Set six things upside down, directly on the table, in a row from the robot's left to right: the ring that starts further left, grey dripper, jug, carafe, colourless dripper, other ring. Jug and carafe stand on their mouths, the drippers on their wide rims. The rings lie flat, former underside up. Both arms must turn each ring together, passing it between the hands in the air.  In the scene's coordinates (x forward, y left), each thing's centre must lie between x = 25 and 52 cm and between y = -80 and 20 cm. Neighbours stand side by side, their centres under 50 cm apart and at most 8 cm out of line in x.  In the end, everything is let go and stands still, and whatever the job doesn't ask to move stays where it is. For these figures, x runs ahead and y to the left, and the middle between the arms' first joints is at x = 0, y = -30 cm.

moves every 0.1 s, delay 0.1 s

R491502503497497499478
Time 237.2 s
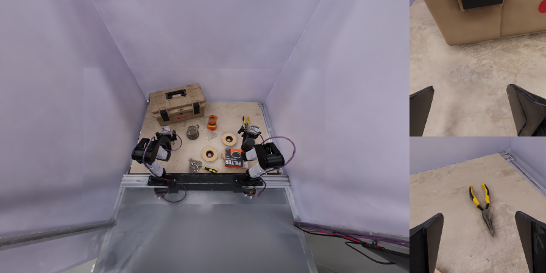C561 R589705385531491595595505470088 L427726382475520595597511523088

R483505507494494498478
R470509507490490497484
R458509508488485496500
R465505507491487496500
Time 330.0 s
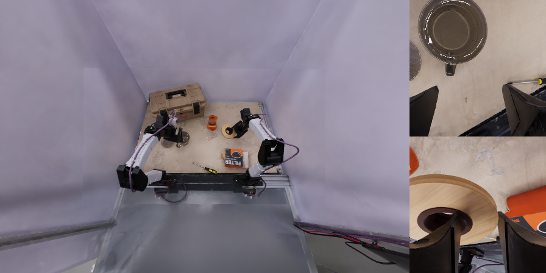C561 R556713372479595522564531430042 L459702355543581539589470465077

R455463520518493527490 L545461536502493467500
R452460522519493528490 L544455538503493466500
R451456524520493529490 L543452538503494466500
R448453525520493529490 L542448539502494466500
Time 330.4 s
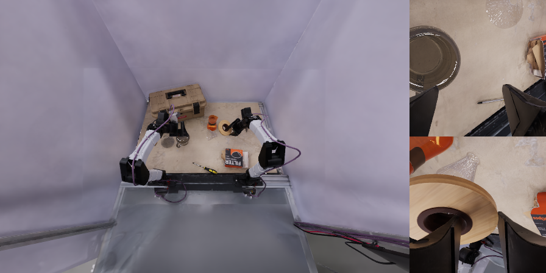C561 R547708376460586531560551438042 L469698364558570542581447474077

R448449526520492530490 L540445539502495466500
R450447527520491530490 L539442539502496467500
R452446526520491530490 L537439538502497467500
R454448525520490530490 L536437537502497467500
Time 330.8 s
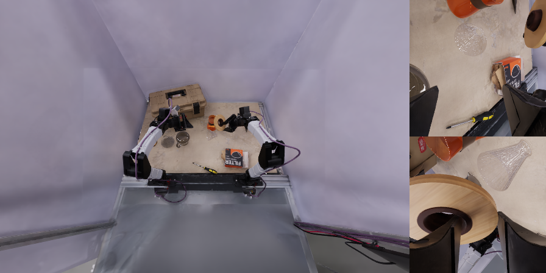C561 R536699382441570540550571450042 L478690375571554546567428482077

R454450525519489530490 L535435535501498467500
R455450524519488529490 L534434534501499467500
R456447524519488529490 L532432533501500468500
R458440522520487529490 L532430532502501468500
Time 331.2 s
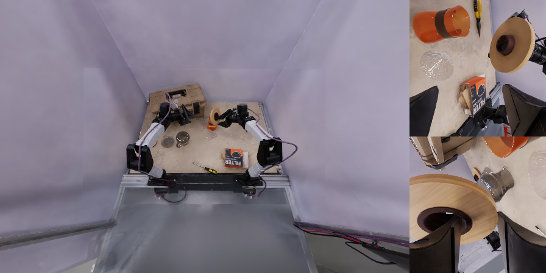C561 R525691389425550544535586462042 L485680387578535551547412489077

R459432522522487529490 L531429530502501468500
R463428520522487528490 L528432526502501470500
R466425517522488526490 L525435522502502472500
R473431511520489522490 L520442516503502477500
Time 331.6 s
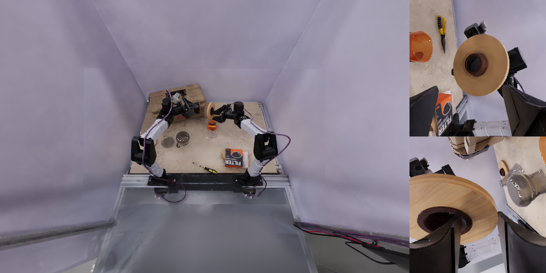C561 R515683397414529542518595473042 L491669398582516554523403494077

R478438505518490518490 L517448511504503480500
R484449501515491514490 L513457505504503485500
R488457498513492511490 L511463502504503488500
R492464497511494509490 L509469499505502492500
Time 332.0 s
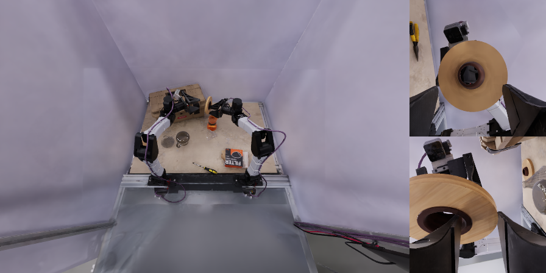C561 R510674400409513540507598483042 L494661403584504555507400495077

R493469495510495507490 L508473497505502494500
R494472495509495506490 L508476497505502496500
R494474495508495505490 L507478496505503497500
R495475495508495505490 L507479496505503497500
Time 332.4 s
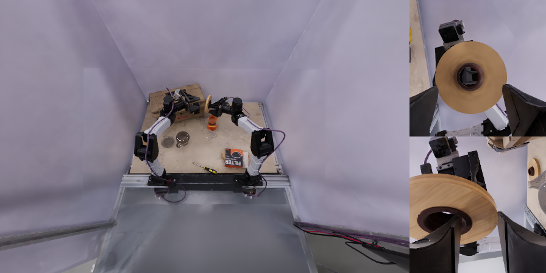C561 R509672401409510539504599485042 L495659403584501555504400495077

R495476495508496505490 L507479496505503497500
R495478496508496504490 L506481497505502497500
R497484497506497503490 L505488498503502498500
R498489498504499502490 L502495499
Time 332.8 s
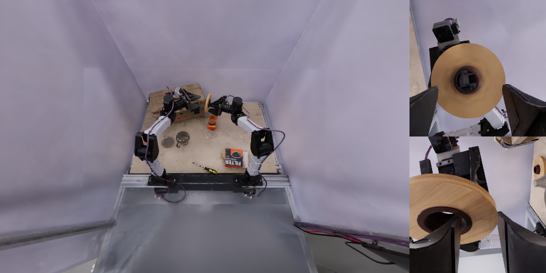C561 R508667400407505537501599490042 L496654403584497554502400491077

R500497500
L500503500
R501503501 L500503499
R501504501 L500503499
